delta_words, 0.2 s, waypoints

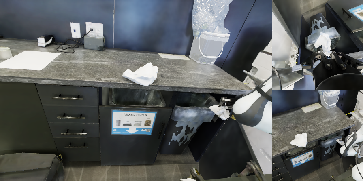R 524 397 559, 2 73 68, -97 -17 20, 27. Camera 344, 7 54 84, 99 -12 0

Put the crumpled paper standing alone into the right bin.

R right 3 down 26 away 32 tipaway 6 ccw 3 close 26
